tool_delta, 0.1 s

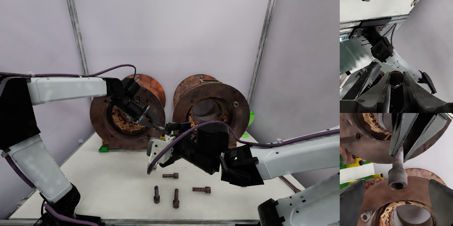R -3 250 423, -71 3 70, 16 -97 19, 74. L -47 251 481, 74 67 3, 54 -63 55, 14. Camera 500, 0 37 93, 100 0 0

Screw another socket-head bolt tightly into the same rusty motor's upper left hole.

R503513520495501502501 L501499501501500500486
